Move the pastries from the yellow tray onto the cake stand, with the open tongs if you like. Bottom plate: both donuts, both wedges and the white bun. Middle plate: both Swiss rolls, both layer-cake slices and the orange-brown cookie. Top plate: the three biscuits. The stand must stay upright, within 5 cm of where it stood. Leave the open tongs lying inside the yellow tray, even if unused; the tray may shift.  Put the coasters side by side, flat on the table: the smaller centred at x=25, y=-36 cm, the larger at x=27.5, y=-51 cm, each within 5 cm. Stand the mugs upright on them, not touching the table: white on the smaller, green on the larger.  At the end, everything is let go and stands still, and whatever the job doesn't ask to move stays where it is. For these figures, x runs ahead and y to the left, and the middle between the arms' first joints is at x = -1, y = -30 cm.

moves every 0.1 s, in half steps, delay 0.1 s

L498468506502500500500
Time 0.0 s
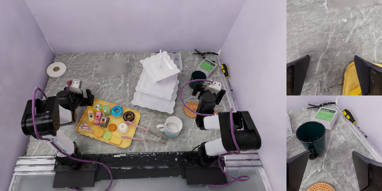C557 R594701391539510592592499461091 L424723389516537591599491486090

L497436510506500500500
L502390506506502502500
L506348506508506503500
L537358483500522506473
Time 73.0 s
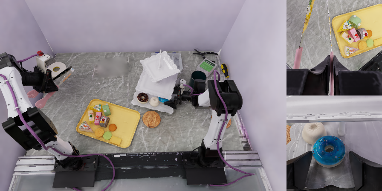C557 R538724389406521526527500596078 L409671365550572549581483444005

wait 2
R500480502504500500500
R502464506506500500500
R513446513510500501500
R523436520514500501500
R543440509510500501500
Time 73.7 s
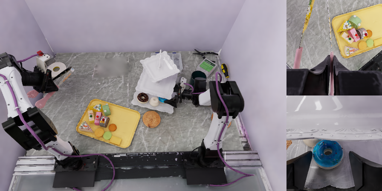C557 R538719390406520527526497596078 L409671365550572549581483444005

R561450490
R570460473
R567464461494498502500
R554458444490498501500
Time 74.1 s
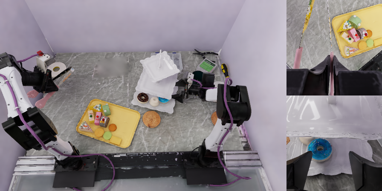C557 R547710393407520530529490595078 L409671365550572549581483444005

R545450431488498501500
R529424404486500499493
R520400387486504497493
R488386365484500497494
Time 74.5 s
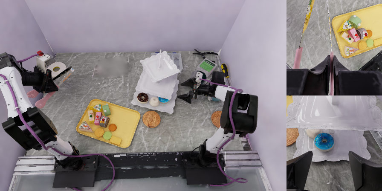C557 R554700386408523532530489595074 L409671365550572549581483444005

R464384355480498495500
R424422358474488494500
R391458364468478494500
R364494386464472495500
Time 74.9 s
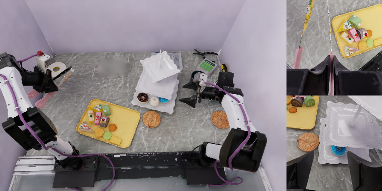C557 R548679366408525529525482595071 L409671365550572549581483444005

R358520410462476493500
R354542443464488493500
R348548471472498492500
R342552493480510495500
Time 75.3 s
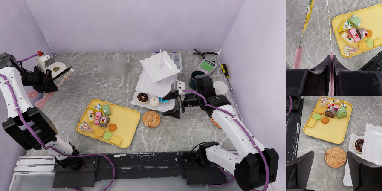C557 R524678347405531503501493600071 L409671365550572549581483444005

R337550510486518499500
R331544530494530506500
R326540544497536512500
R324536552503544520500
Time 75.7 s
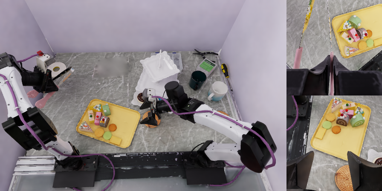C557 R498688341407536496496501600071 L409671365550572549581483444005

R323534560504546524500
R327526564508548531500
R331514566510548535500
R361510562510542535500
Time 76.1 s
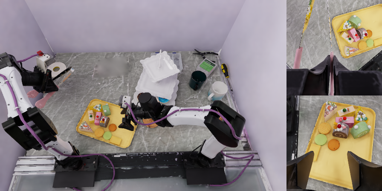C557 R474702342407537507508502600071 L409671365550572549581483444005

R390510554508536531500
R435516545506528525500
R463524535503522520500
R480512525503516516500
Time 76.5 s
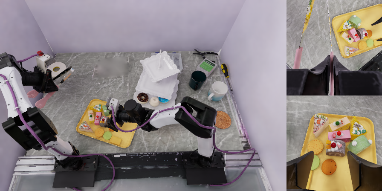C557 R459710347407531518519500598071 L409671365550572549581483444005

R487500519501512514500
R491490515501510512500
R491488511501508512500
R493492510501508510500
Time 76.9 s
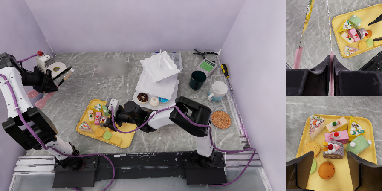C557 R458712348407529521522500598071 L409671365550572549581483444005

R493492510499508510500
R495496508499508508500
R498500506500506506500
hold
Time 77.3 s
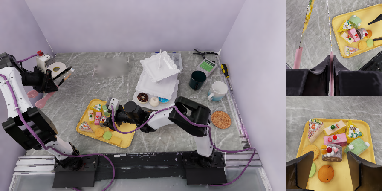C557 R457711349406526524525501597071 L409671365550572549581483444005

hold
R504504498
R504508496
R504508496
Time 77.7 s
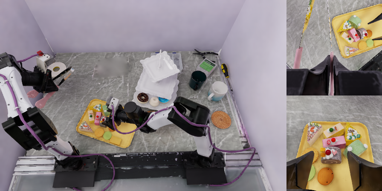C557 R456710350406523525526501596071 L409671365550572549581483444005

R504508496
R502506498
R502506498
hold
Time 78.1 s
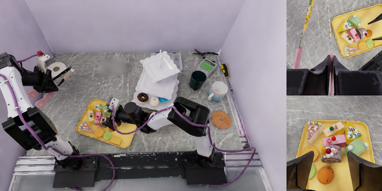C557 R457710350406524525526501596071 L409671365550572549581483444005

hold
R498526500500500498500
R494550502498504496500
R490564503500504500500
R488564505
R485536507505504510500
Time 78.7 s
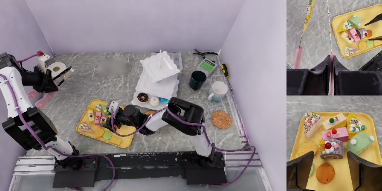C557 R457720349407528525527501596071 L409671365550572549581483444005

R485512511507502515500
R485488509507502517500
R487476509505502514500
R489474507505502510500
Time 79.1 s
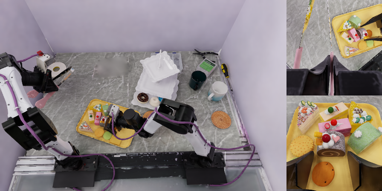C557 R456726350407527526527501596071 L409671365550572549581483444005

R492478505503502508500
R494482506502502506500
R494484504502500506500
R494486504
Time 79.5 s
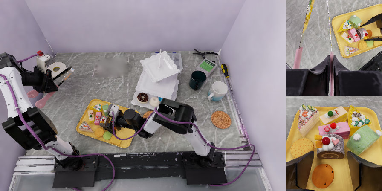C557 R456725350407524527528500596071 L409671365550572549581483444005

R494488504
R496490504
R496492502
R496494502
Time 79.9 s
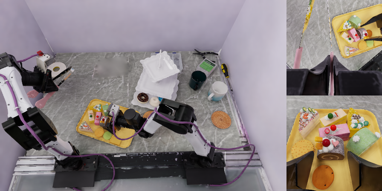C557 R455724350406523527528500596071 L409671365550572549581483444005

R496494502
R498494502
R498494502
R498494502
R498494502
R498494502
R498496502
R498496502
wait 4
R502500502500502500460
R502500502500502500460
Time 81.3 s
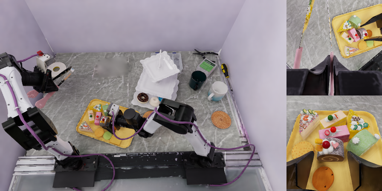C557 R455723350406522527528500596066 L409671365550572549581483444005

R502500502500500500460
R500500500500500500460
R500500500500500500460
R502500500500500500460
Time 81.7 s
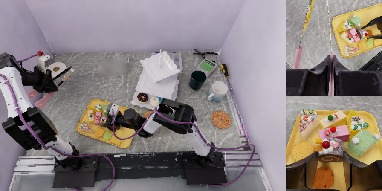C557 R455723350406522527528500596050 L409671365550572549581483444005

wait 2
R502466500
R504434500
R529406484500506500490
R554388468498510498490
R590404442498522498490
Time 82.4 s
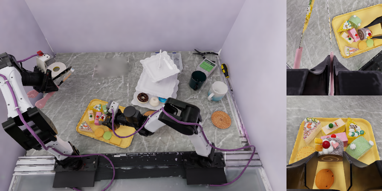C557 R456713350406520528528500596050 L409671365550572549581483444005

R612434420496532496490
R632466425496548494490
R644478450496562494490
R656480511498580494490
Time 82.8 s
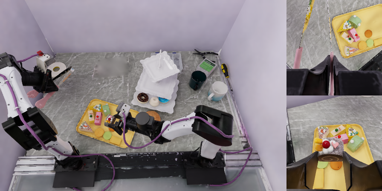C557 R470695337409514538539501592050 L409671365550572549581483444005

R662482556499594492490
R660480596497604492490
R658482612493606487490
R658494614489604483490
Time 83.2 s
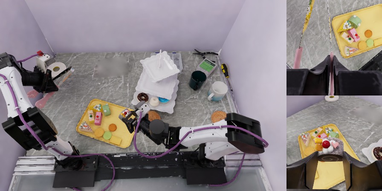C557 R489684343429509570571505571050 L409671365550572549581483444005

R656492617487602481490
R652496621487598481490
R644508615485590479490
R613528602487568479490
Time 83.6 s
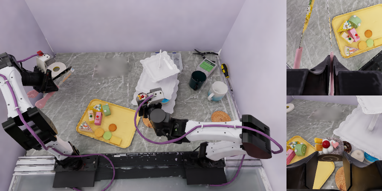C557 R508678361468514594595508531050 L409671365550572549581483444005

R582540592489550479490
R545554571491528479490
R522552556493514483490
R506532530497504490490
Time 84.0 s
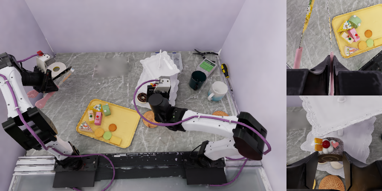C557 R521681376495519598600504505050 L409671365550572549581483444005

R497516516498500494490
R496510506498498494490
R498512502497498492490
R498514502497498490490
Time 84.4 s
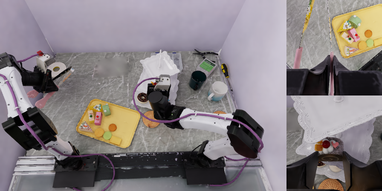C557 R521683379496519598600505503050 L409671365550572549581483444005

R498514502497498490490
R501530514497498490490
R506542528497500490490
R503542538496500494490
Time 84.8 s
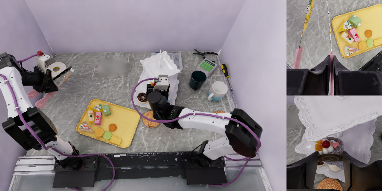C557 R521685379496520598600502504050 L409671365550572549581483444005

R503540542
R496530532500498500490
R490518525504496504490
R491508515504496504490
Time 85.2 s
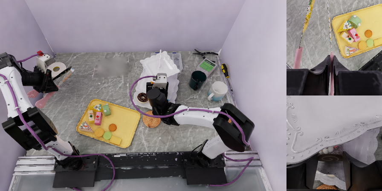C557 R521691386498522598600499503050 L409671365550572549581483444005

R493502508
hold
hold
R502504498
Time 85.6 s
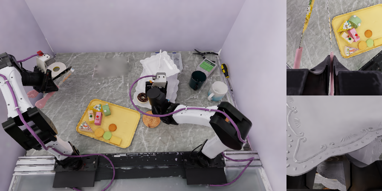C557 R520691387496520598600501504050 L409671365550572549581483444005

R504506498
R504506498500500498518
R504506498500500498518
R504508498500500498517
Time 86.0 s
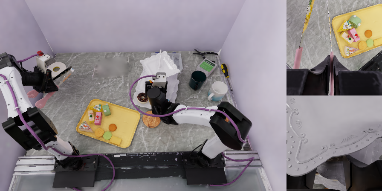C557 R519690387495520598600501505065 L409671365550572549581483444005

R504510498
R506512496
R504510498
R502506498
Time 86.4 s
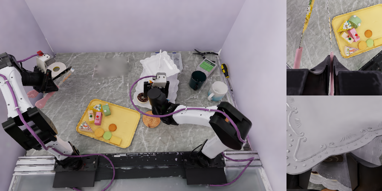C557 R520691387495520598600501505067 L409671365550572549581483444005

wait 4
R496472502502500504500
R490444505505500508500
R489434489505500510500
R488422471507500513500
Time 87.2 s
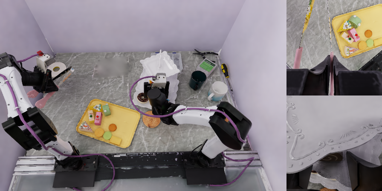C557 R520691387495520598600500505067 L409671365550572549581483444005

R495416431505502512500
R495416395503502510500
R456454391498496504488
R423494404496494496488
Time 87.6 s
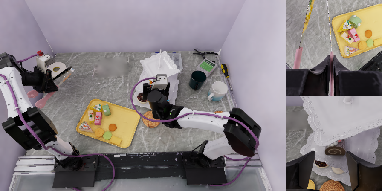C557 R517681377491518598600504509065 L409671365550572549581483444005

R382534437494490494481
R363558456495486492490
R356554468498484496493
R350534471502484504500
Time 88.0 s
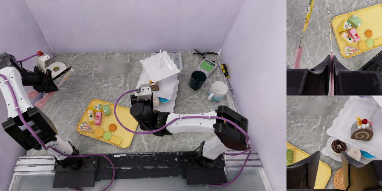C557 R499689366483523596598497519046 L409671365550572549581483444005

R340520471503480510500
R334518468503478512500
R340522471501478510500
R344526469501476508500
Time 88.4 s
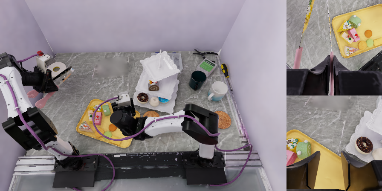C557 R477698363474524594596495528046 L409671365550572549581483444005

R375530477502480506500
R403534483502484506500
R444536494502490504500
R470536502502494504500
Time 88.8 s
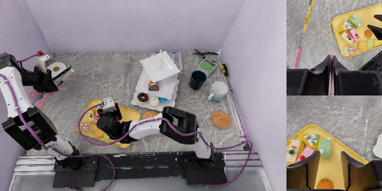C557 R461708361467524591593494536046 L409671365550572549581483444005

R480514501502496506500
R484496501501498508500
R488488499501498508500
R492488499
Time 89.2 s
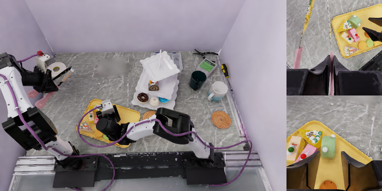C557 R459713361465524591593494537046 L409671365550572549581483444005

R492490499
R496494500
R496494500
R498496500
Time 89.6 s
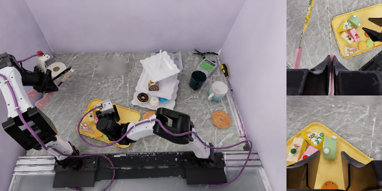C557 R458712361464523590593496538046 L409671365550572549581483444005

R498496500
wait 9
R496520506500504504500
R495542512501506508500
R491558519501506510500
R488566523501506510500
R488550525503504512500
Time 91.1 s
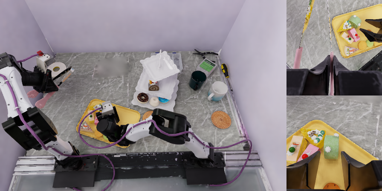C557 R457720362464523591593496538046 L409671365550572549581483444005

R486526527503504516500
R484504521503502516500
R485494511503500512500
R488492505501500508500
